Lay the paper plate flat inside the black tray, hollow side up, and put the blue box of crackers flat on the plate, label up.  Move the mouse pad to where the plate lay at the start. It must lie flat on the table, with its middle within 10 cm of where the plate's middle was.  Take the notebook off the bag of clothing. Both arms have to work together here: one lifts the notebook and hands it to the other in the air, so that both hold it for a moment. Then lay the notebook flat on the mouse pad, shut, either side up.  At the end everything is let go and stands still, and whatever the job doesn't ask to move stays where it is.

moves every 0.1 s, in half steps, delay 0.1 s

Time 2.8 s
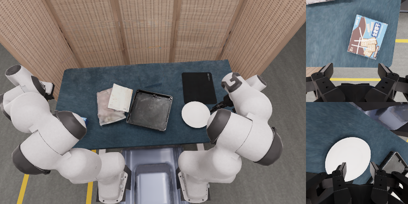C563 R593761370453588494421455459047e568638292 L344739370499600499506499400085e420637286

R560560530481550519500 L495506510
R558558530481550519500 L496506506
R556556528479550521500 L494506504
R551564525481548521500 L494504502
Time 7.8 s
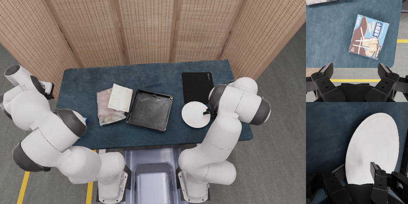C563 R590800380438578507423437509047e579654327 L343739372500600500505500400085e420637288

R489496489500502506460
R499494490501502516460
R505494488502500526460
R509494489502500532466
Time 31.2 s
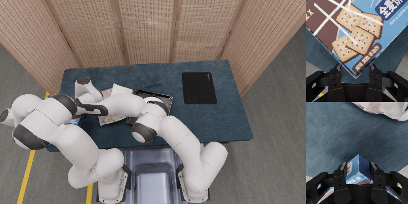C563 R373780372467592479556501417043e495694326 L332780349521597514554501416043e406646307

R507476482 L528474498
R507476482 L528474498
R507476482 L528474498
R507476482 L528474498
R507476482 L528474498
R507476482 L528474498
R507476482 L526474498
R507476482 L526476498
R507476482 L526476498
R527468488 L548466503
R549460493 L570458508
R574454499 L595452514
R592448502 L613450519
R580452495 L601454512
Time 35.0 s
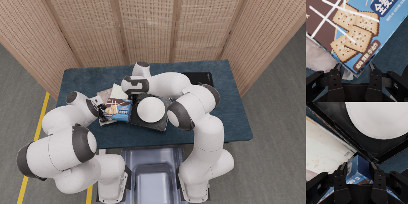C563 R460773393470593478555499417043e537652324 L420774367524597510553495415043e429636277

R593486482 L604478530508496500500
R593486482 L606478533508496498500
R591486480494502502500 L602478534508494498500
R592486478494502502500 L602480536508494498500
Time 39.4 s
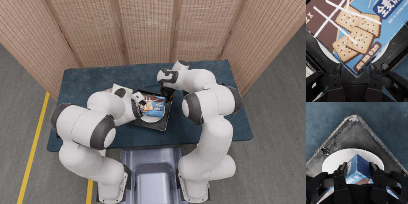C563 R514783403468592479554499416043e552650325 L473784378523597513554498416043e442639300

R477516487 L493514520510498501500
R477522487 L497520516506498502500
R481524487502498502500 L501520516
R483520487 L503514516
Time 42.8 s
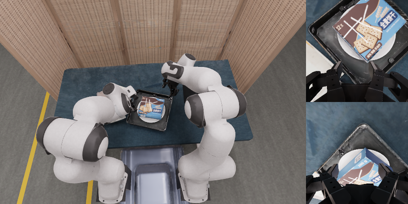C563 R520769413464592489545507411077e554647321 L460768384527595518557499418041e436636287

R561498526501526488500 L414508495482494495494
R560504530503528488500 L419512507482496495500
R562506536505530486500 L417514515482496493500
R568506542507536486500 L404516524481496491500
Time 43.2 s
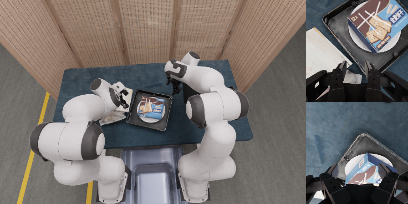C563 R525768416464593493535506406077e555647320 L451767387530594515560493420036e433636287

R560506534505528486500 L415518517482498495500
R560508536507528486500 L411518519482496493500
R562508538507530486500 L411518519480496493500
R568508542507534486500 L404516522481496491500
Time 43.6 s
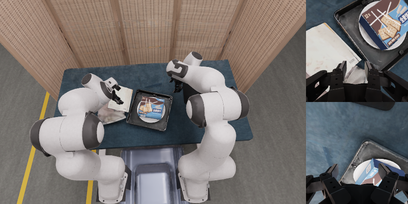C563 R530769422467594501520508402077e556647320 L439766393535593511562486423036e431638294

R560508534505528486500 L417516513482498493500
R560508536505528486500 L413516515482498493500
R562508540507530486500 L411516517480496493500
R563508544509534485500 L403514520479496491500
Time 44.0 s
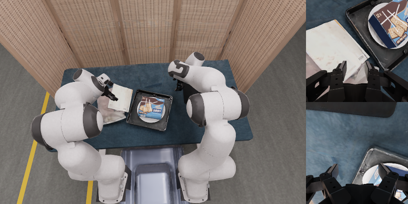C563 R535769426470595508506510401077e556647321 L430766400540591508564479426036e429639302

R556506536507528486500 L415514511482498493500
R556506536505528486500 L411514513480498493500
R558506540507530486500 L409514512481496491500
R563506546507534486500 L401512518479496491500
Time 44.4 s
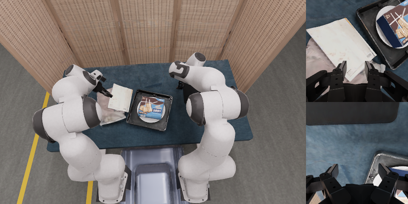C563 R539770430474596514494513401077e556648322 L421765405543590506565473429036e426642308

R556506540507528488500 L415514509482498493500
R563506548507534486500 L436516496484500495500
R572504561509542485500 L459518481486502499500
R582504573511550483500 L474514472488502499500
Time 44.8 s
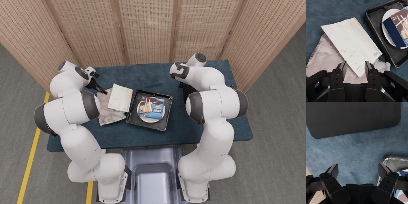C563 R546771435481596521477516404077e555649324 L412766411547588503565468431036e423646316

R585504579513552483500 L478510469490502499500
R587506582513554483500 L478508467490502501500
R587506584513556483500 L478506467490502501500
R587506584515556483500 L478506471492500502500
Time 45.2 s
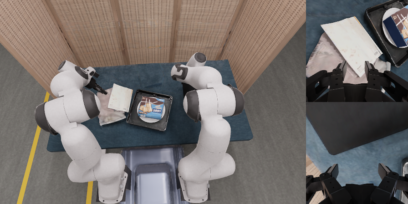C563 R554771442491596528457522412077e554651327 L412767410547588501564467431036e423646317

R587504586515556483500 L481504479494498500500
R587504586515556483500 L491504487
R587502586515556481500 L498502492
R587502588515554481500 L504502496
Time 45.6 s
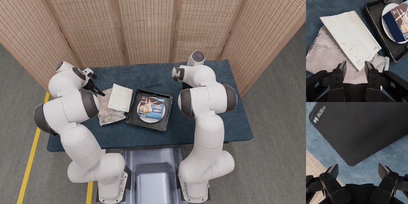C563 R564772451505594534436529429077e549656332 L409767407547588499564465432036e422646317

R589500590515554481500 L506502498
R589500590515554481500 L506500498
R593500588515556479500 L506500500
R593500586513556479500 L504500500
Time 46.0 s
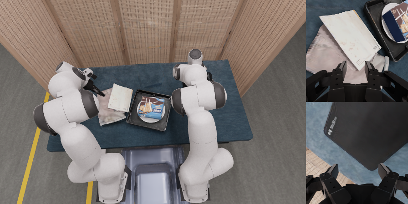C563 R574773462521591536420537453077e542665340 L409767407547588499564464432036e422646317

R591500584511556479500 L504500500
R591496586511556479500
R593494586511556479500
R593494586513556477500
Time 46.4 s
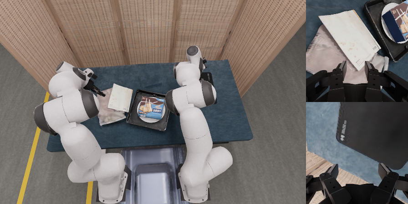C563 R583775470533588533413542475077e537674346 L409767407547588498564464433036e422646317

R593494584513556477500
R587512582513554477500
R580526575511548479500
R568530564509538483500
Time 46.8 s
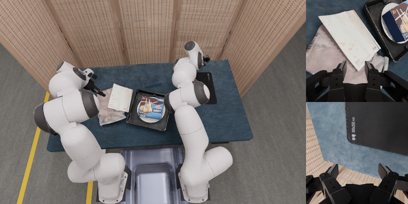C563 R593777480547584526412548504077e537690353 L409767407547588498564464433036e422646317

R555536549507524484500
R544532537507516486500
R536524526505510490500
R531514518505508490500
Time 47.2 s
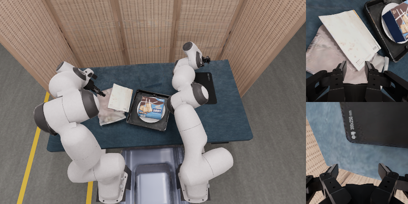C563 R596785484552582523415551511077e540701357 L409767407547588499565464433036e422646317

R531504516502508492500
R531498514502506492500
R531496514502506492500
R533498512502506492500
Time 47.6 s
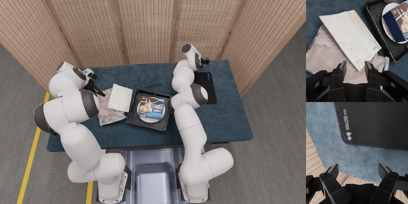C563 R596789484553582523415552512077e540705358 L409767407547588499565464433036e422646317

R531500512504506494500
R531496510504506494500
R531490512504506494500
R531484512504506494500
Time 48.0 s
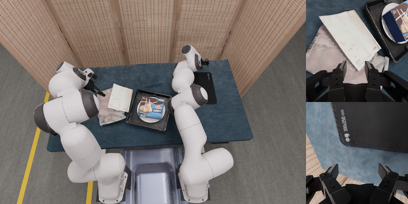C563 R596792484553582523415552512077e541707359 L409767407547588499565465433036e422646316

R529482514504506494500
R529480512504506494500
R529482512504506494500
R527484510502504494500
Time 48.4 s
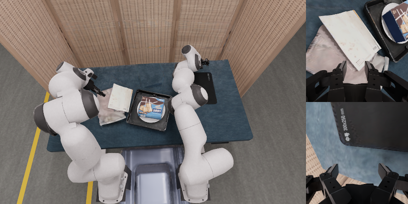C563 R597791485554581523416552514077e541708359 L409767407547588499565465433036e422646316

R520488505500504494500
R510494503
hold
hold
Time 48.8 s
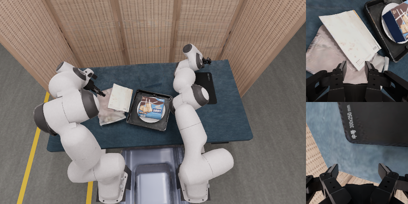C563 R600789486555580523417553515077e543709359 L409767407547588499565465433036e422646316

hold
R502498498
R504496496
R502496498
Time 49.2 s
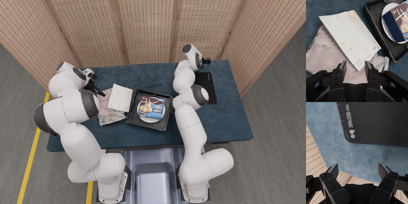C563 R600790486556580523417554515077e543710359 L409767407547588499565465433036e422646316

hold
hold
hold
R502522498 L499502520493492492500
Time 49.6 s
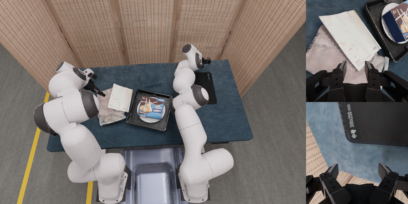C563 R600790486556580522417554515077e543710359 L409767407547588499565465433036e422646317

R506542500 L498504538483482483500
R506552498 L497506556476474474500
R506552500 L494512572472470468500
R502546502 L489518579470468464500
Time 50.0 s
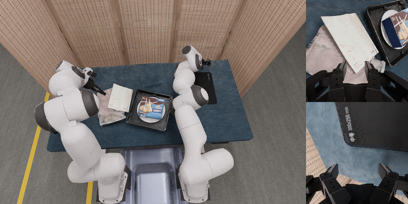C563 R601794485557579521418555515077e543711360 L410766409552585497568456441036e421648320

R500540506 L489520583470468464500
R498526508506498504500 L491520586470468462500
R497520510506496504500 L493518586470468462500
R498518500504496504500 L493514586470470462500
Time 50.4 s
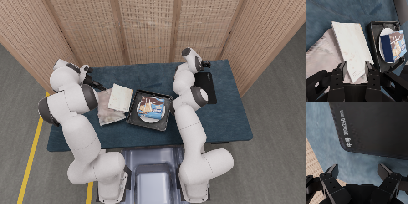C563 R601797484558579520418555516077e543714360 L409768419567575496569437464036e415658331

R498516492504496504500 L493514586470470462500
R497518484504496504500 L491512586472470462500
R498516474 L491512586472470462500
R496514462498498504500 L497528582474472464500
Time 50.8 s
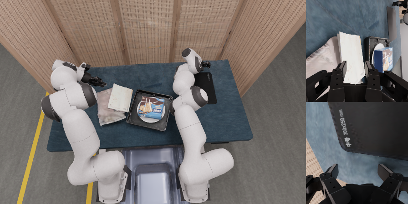C563 R601798484558579522418555516077e543713360 L409770429578563499562423485036e409669339

R495512452494500504500 L501544578474472464500
R491508447492500505500 L512566559482482473500
R489508445490498505500 L519584541489490479500
R489508451490498505500 L518570527495496486500
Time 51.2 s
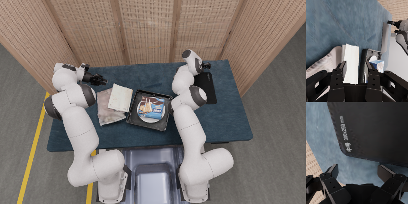C563 R602799481558579520418555516077e541711359 L409776436584555502555416500036e405679344

R489510449488498505500 L511542523499498488500
R489512445488498505500 L501514522502498492500
R488514439486498505500 L495498522504498494500
R486516435484498505500 L493492520504498494500
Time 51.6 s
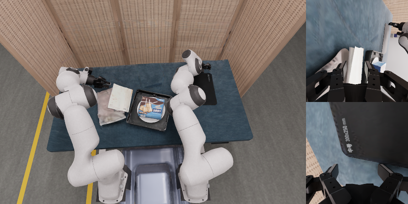C563 R601798478558579518418556515077e539708358 L412784437585552501552415502036e404685347

R486516431482498505500 L493494518502498494500
R484516429482498505500 L495496514502498494500
R484516429482498505500 L497498512502498494500
R484516429482498507500 L500502506500500494500
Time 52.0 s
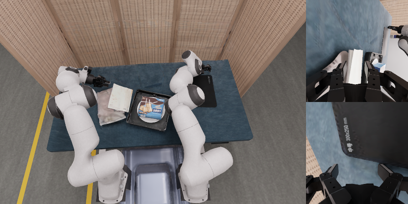C563 R601798473558580515419557513077e536705357 L411783439585552503552414502036e404686348

R482516427482498507500
R482516427480498507500
R482516427482498507500
R480518427482498507500
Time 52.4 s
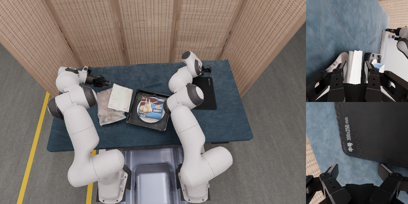C563 R601798468558581510419557511077e534702356 L411784439587550502550413502036e403688348

R480518427484498507500 L500496500
R480518427486498507500 L500496498
R480516427488498507500
R480516427490498505500
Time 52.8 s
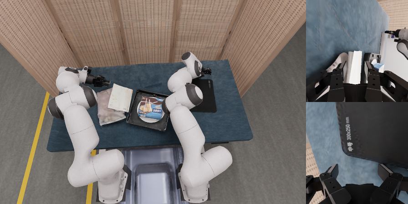C563 R600798462558581507419558509077e532699355 L411784439587550502550413501036e403688348

R480514429490498505500
R480514429492496505500
R482514431494496506500
R482514431494496506500
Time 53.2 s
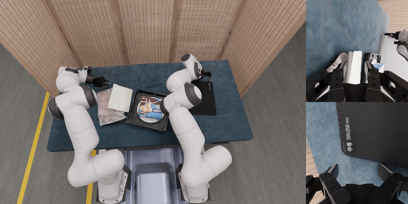C563 R599798457558581505419557509077e530696353 L411784439587550502550413502036e403688348

R484514433496496506500
R482512433496496506500
R482512433496496504500
R482512433496496504500
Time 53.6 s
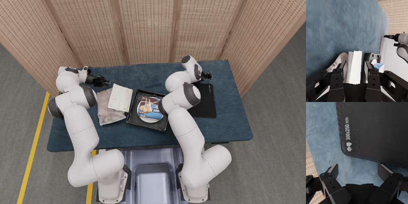C563 R599798452558582504418557509077e528693351 L411784439587550502550413502036e403688348

R482512433496496504500
R482514433498496504500
R482514431498496504500
R482516429498496506500
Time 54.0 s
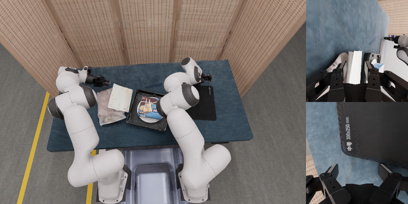C563 R598798447558581504419557509077e525690349 L411784439587550502550413502036e403688348

R482516429496498506500
R482514429496498504500
R482514431
R480514431
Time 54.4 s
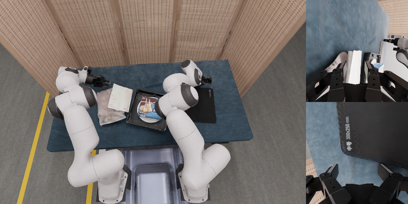C563 R598798443558582503418557509077e523687347 L411783439587550502550413502036e403688348

R480514431
R480516429
R480516429
R480516429
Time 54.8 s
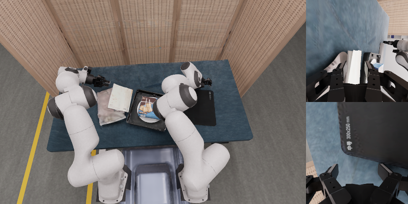C563 R597798437558581503419558509077e521685345 L411783439587550502550413502036e403687348

R480514429
R480514429
R482514439
R482514439
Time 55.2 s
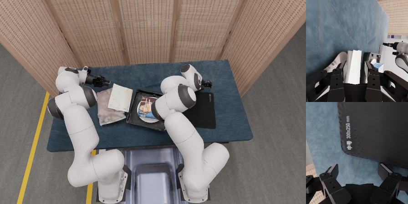C563 R597798432558581503419558509077e520683343 L411783439587550502550413502036e403687348

R483516443498498506500
R483516443
R483516443
R482516441
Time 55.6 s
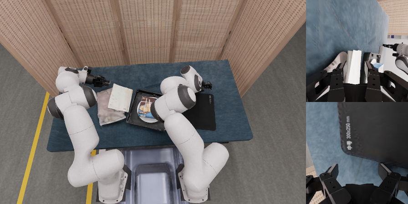C563 R596797430557582503418557509077e519681341 L411783439587550502550413502036e403687348

R482516441
R481516445
R483518451
R485518457
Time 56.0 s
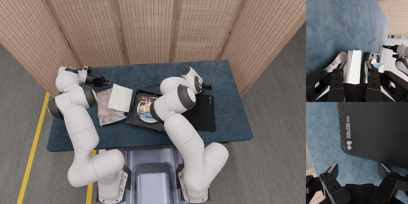C563 R596797427557582503418557510077e518680340 L411783439587550502550413502036e403687348

R485518459
R484518461
R484518461
R486516463
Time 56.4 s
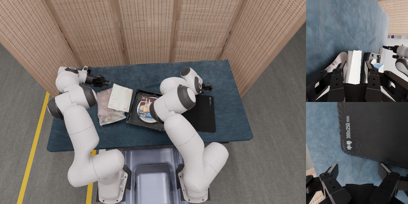C563 R596797426557582504418557509077e518679340 L411783439587550502550413502036e403687348

R490514469
R493510482
R496506494
hold
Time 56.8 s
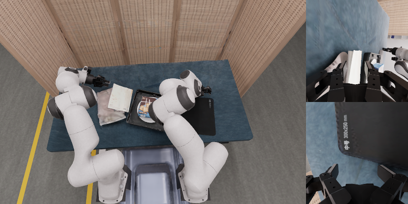C563 R594799421556583503418556508077e517678338 L411783439587550502550413502036e403687348

R502500506
R502500508
R502500508
R502500508
R502500508
R502502508
R502500508
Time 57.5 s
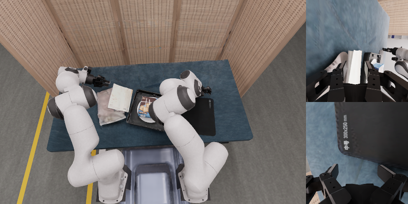C563 R594799421556583503417556508077e517677338 L411783439587550502550413502036e403687348

R502500508
R502500508
R502500508
R502498508
